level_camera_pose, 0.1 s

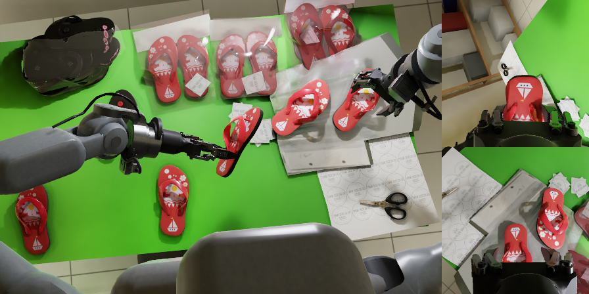R 326 1185 300, -19 98 -5, -77 -12 63, 76. L 16 1174 183, 87 49 -8, -44 83 34, 59. Camera 1339, 0 99 16, 100 0 0
R581796325481598495423488563076 L504794296587549492456583534059

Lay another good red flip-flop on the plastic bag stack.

R581796325481598496423488563076 L511795296580560493449573545044
